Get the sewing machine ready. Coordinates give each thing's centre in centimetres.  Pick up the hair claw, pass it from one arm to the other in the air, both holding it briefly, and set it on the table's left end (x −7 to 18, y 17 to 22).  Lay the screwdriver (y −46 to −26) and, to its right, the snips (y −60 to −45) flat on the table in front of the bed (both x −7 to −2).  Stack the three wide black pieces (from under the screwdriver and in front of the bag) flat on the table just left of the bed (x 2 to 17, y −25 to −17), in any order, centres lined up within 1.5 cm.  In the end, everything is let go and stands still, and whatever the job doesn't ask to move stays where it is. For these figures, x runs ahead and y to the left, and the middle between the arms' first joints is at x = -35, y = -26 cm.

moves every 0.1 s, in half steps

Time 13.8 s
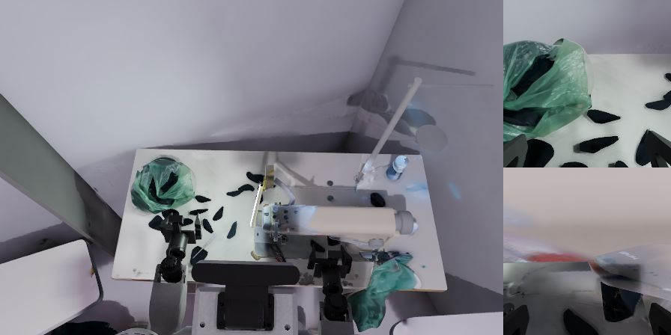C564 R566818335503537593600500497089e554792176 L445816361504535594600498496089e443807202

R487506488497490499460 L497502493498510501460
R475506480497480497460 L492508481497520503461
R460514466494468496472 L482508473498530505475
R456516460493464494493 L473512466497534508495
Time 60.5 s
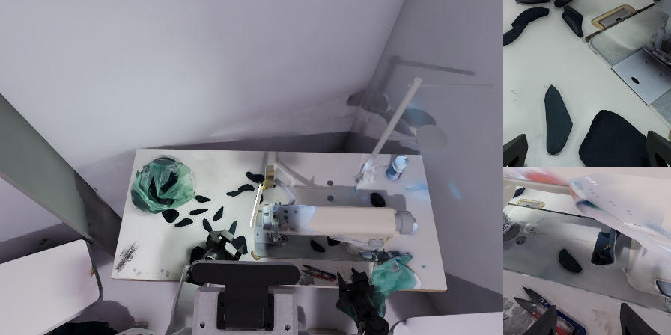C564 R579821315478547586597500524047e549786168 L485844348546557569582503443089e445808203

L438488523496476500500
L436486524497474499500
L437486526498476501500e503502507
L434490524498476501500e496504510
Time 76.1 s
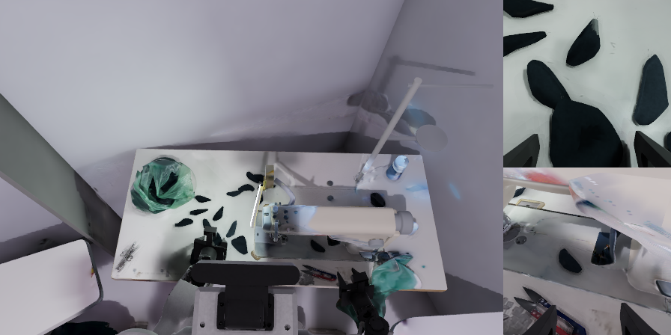C564 R579821315478547586597500524047e549786168 L468849349509567574599501488071e422807209

L499508509
L499508509
L500510506e483500511
L502510504e482498509
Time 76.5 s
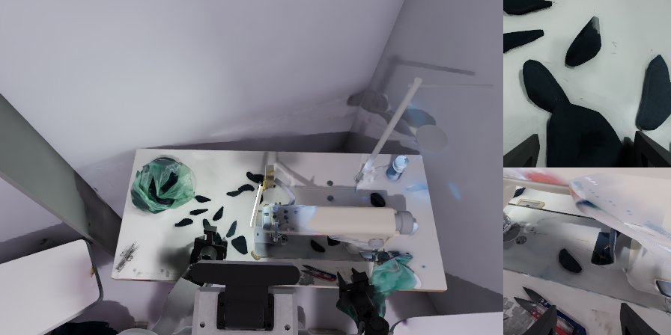C564 R579821315478547586597500524047e549786168 L468851350509567574599500487071e421807210

L501510502
L498512501
L498516501
L500500500
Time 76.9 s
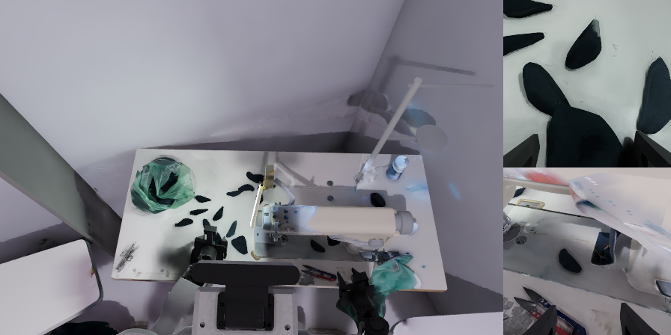C564 R579821315478547586597500524047e549786168 L468851351509566575599500488071e419807211

L500500500500500500500
hold
hold
hold
L500502500500500500495
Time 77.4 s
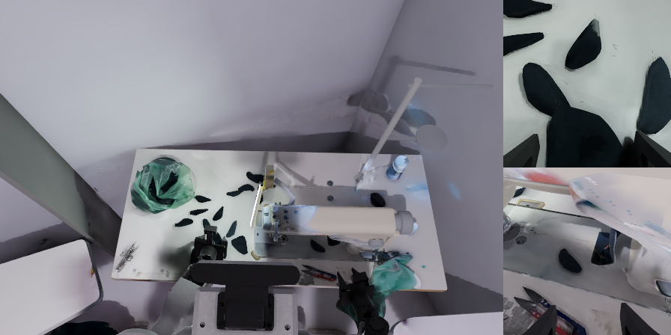C564 R579821315478547586597500524047e549786168 L468851351509566575599501488070e419807211

L500504500500500500495
L500504500500500500492
L500504500500500500492
L500504500500500500492
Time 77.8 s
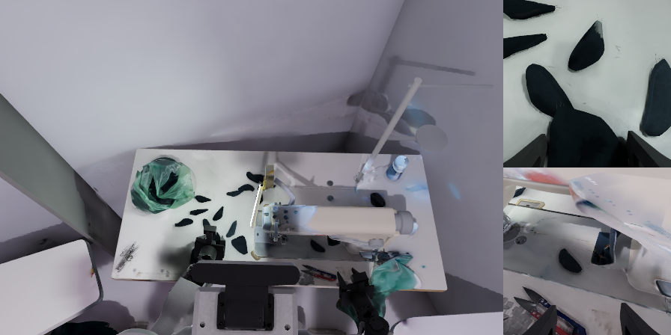C564 R579821315478547586597500524047e549786168 L467851351508565575599501488059e419807211

L502502499499502498492
L504502498499502498492
L504502498499500498492
L503502497497500499492
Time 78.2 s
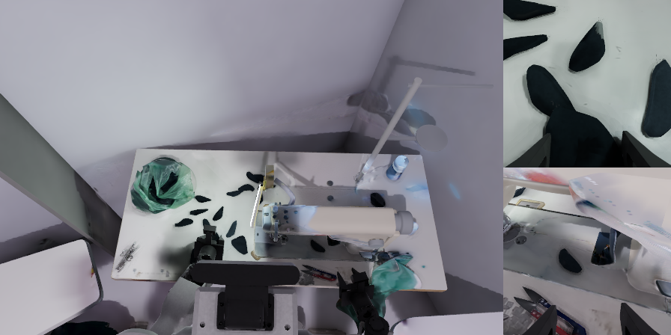C564 R579821315478547586597500524047e549786168 L467851352509565575599501488052e419807211

L503502497498500501492
L502502499500500500495
L502502499500500500506
hold
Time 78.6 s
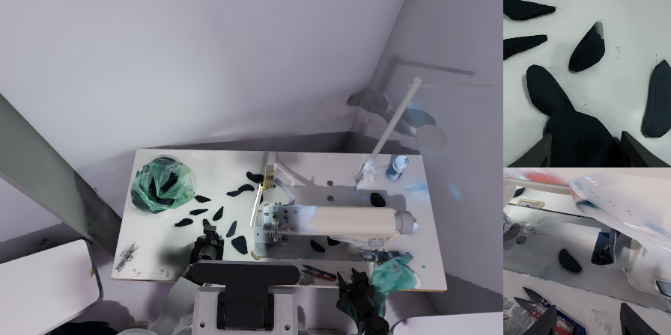C564 R579821315478547586597500524047e549786168 L467851352508565575599501488051e419807211

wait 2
L506476498500504500500
L511450495500508500500
L534446493502520499500
L542448496504530500500
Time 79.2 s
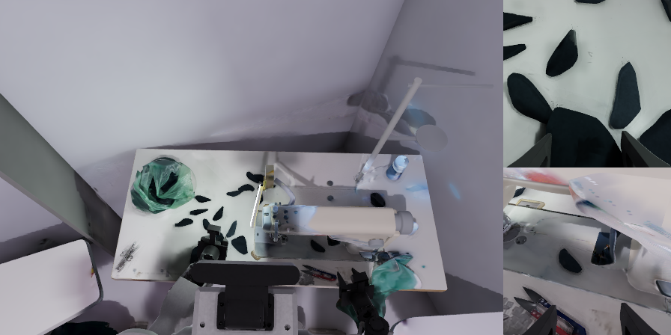C564 R579821315478547586597500524047e549786168 L474846348518567572597498477051e416806212

L545466493503536503500
L538470498506534504500
L539476501508534503500
L543484500508534503500e434486561
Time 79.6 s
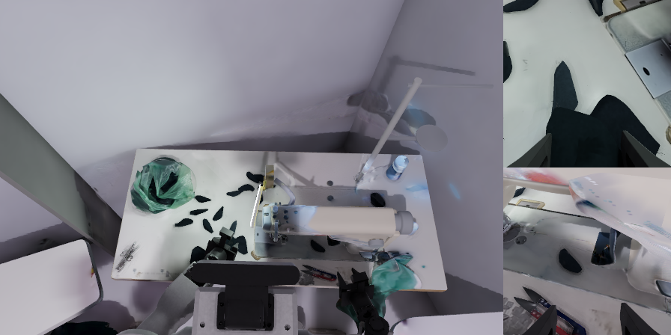C564 R579821315478547586597500524047e549786168 L486844344537567564588497452051e404804220

L539492501506530504500e440486561
L526494507506524504500
L515496511507518501500
L507492512507510501500
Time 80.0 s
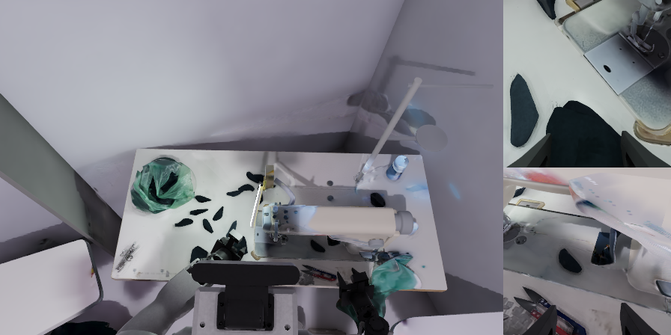C564 R579821315478547586597500524047e549786168 L492845342547567557578498438051e396802228

L504500509505506502500
L502504510505504502500
L501508508
L500504511504500500500
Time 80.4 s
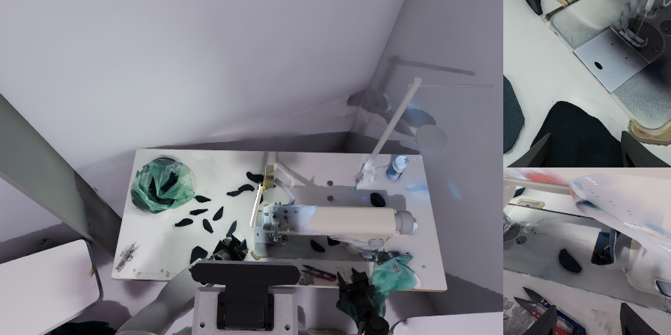C564 R579821315478547586597500524047e549786168 L494848342548568555576498435051e396802230

L500502511504502500500e489496515
L502502510504502500500e487496516
L498502512507502501500
L493498514505500502500
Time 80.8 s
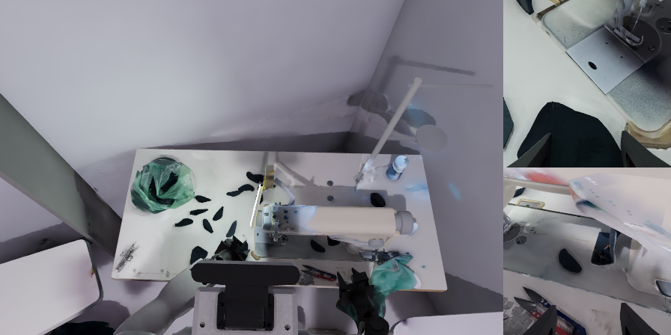C564 R579821315478547586597500524047e549786168 L496849342550566555575498434051e395802232

L493496509
L492494507
L492496507
L492494507
L494496507
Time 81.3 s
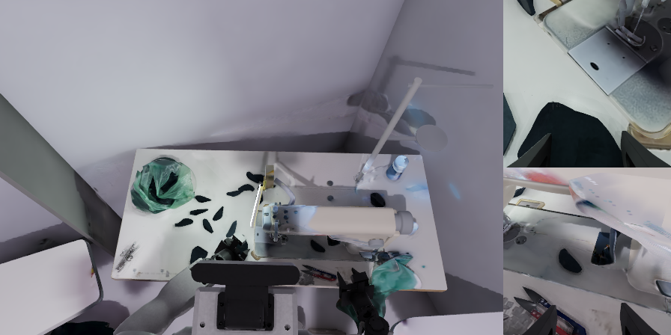C564 R579821315478547586597500524047e549786168 L495849342550567555575499434051e394802233

L498496505
L499496503
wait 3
L498496505
L495492509
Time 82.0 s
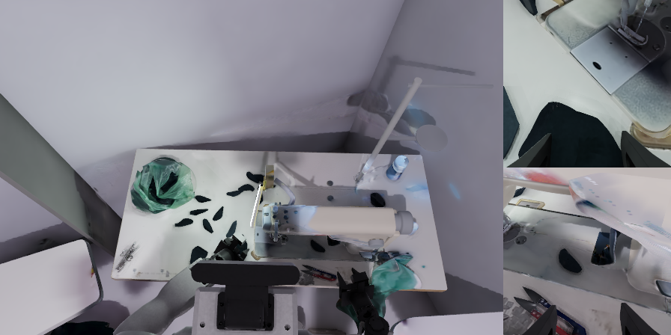C564 R579821315478547586597500524047e549786168 L495849343549567556575500434051e394802233

L492494512
L493498514
L497500510
hold
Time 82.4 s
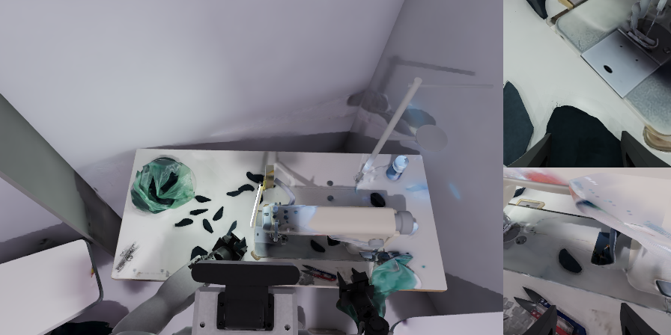C564 R579821315478547586597500524047e549786168 L493849345549567556575501434051e394801234

hold
hold
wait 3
L502498499502500499522
L502498499502500499522
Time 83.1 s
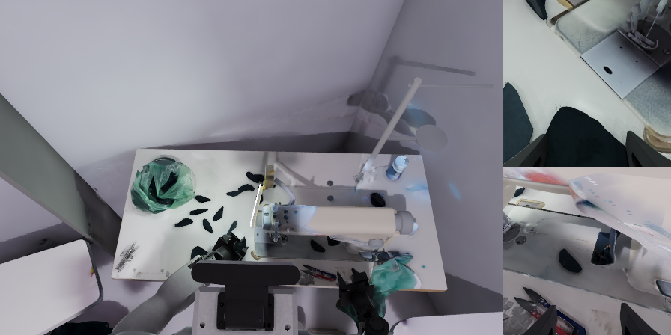C564 R579821315478547586597500524047e549786168 L493849345550566556575500434065e394801234

L500500500500500500513
hold
hold
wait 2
L488476492
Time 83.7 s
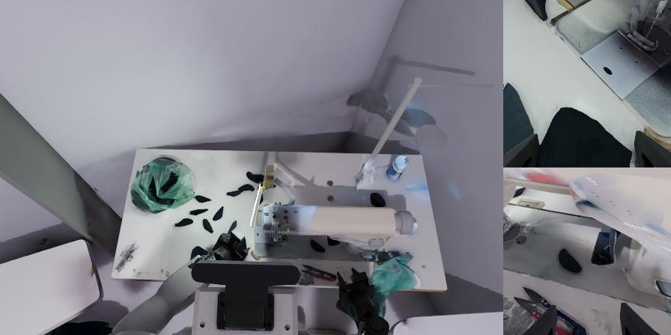C564 R579821315478547586597500524047e549786168 L493848345550566556575500434072e392801234

L475454486502502499500
L453456485505506496500
L436482474505508496500
L423502469503508501500
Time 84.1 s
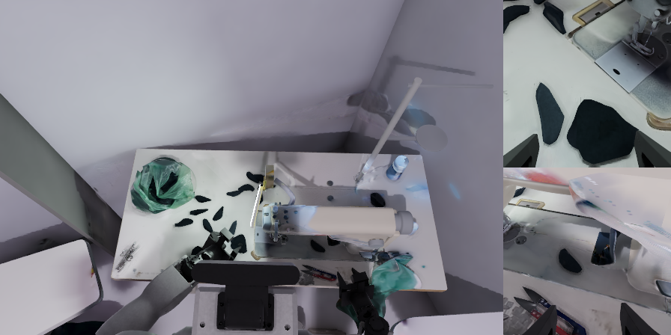C564 R579821315478547586597500524047e549786168 L484841343553563557573501431072e383794231

L449506475
L456502477502506499500
L450500477504508494500
L433500478505508496500
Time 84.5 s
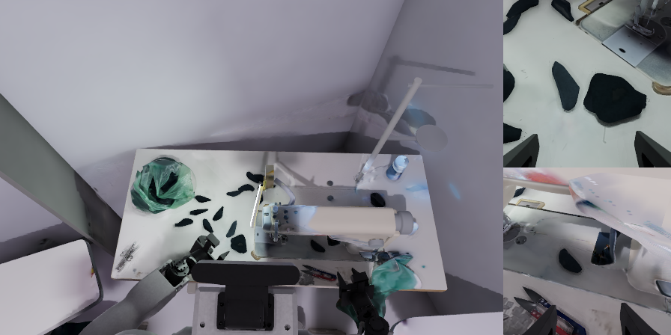C564 R579821315478547586597500524047e549786168 L474840340557559557569501428072e373785228

L444512479
L450518477500506500500
L454516478502508495500
L445518477504506498500
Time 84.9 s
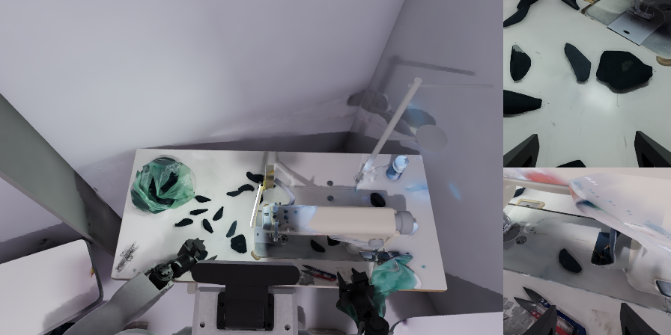C564 R579821315478547586597500524047e549786168 L464841336561557555566502425072e365776226

L445522481502504504500
L471512486
L480510489499502498500e494488490
L483508490501502497500e495490489
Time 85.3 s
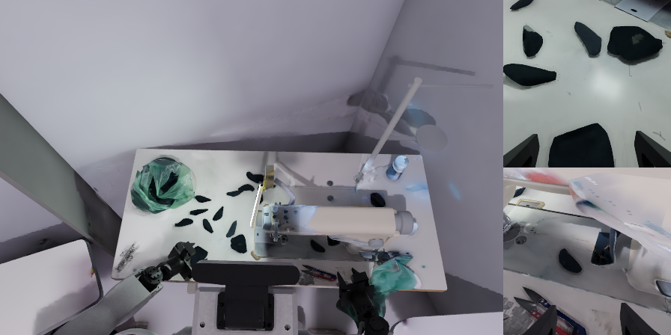C564 R579821315478547586597500524047e549786168 L456844335561557555565504424072e361770226

L480512489
L483512490500502500500
L485508491
L485506495
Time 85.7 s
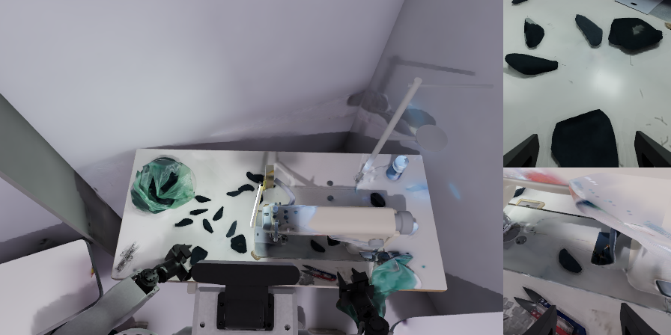C564 R579821315478547586597500524047e549786168 L454845333562556555564504423072e360769224

L485506495500502500500
L486508493
L490506496
L495504498
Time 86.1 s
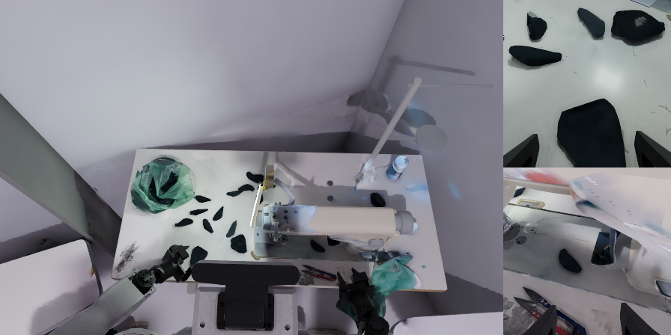C564 R579821315478547586597500524047e549786168 L451846333562556554564504423072e360767224

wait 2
L503504501
L508506503500498500500
L507506508
L511508506501498497500
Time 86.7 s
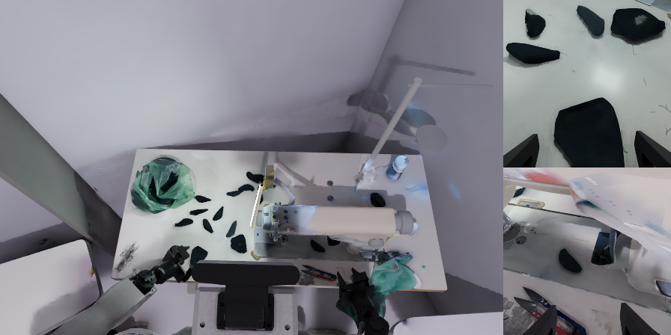C564 R579821315478547586597500524047e549786168 L452847333562556554564503423072e360768224

L512508508502496499500
L507506508
L511506506
L512508508500496500500
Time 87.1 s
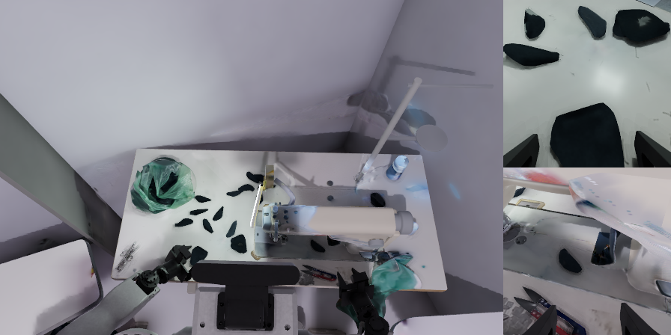C564 R579821315478547586597500524047e549786168 L453849334561556556566503425072e362771224

L508506510
L509506505
L508510503
L504512505
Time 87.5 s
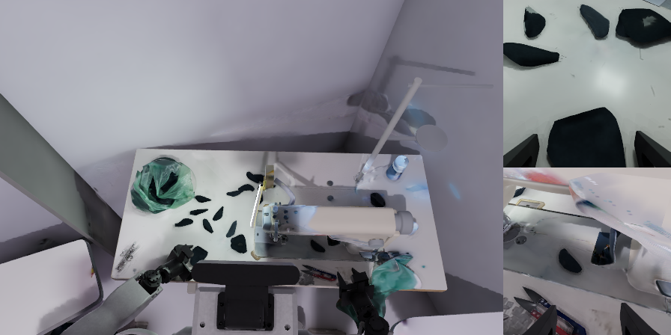C564 R579821315478547586597500524047e549786168 L455850335561556557567503426072e364773224

L502512504
L503512501
L502514499
L500500500
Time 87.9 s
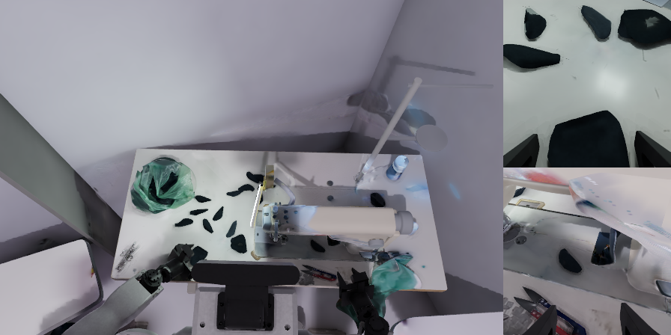C564 R579821315478547586597500524047e549786168 L455851336561555557567503426072e365774224

L500500500500500500500
L502496506
hold
L504500498500500500495
L504502498500500500495
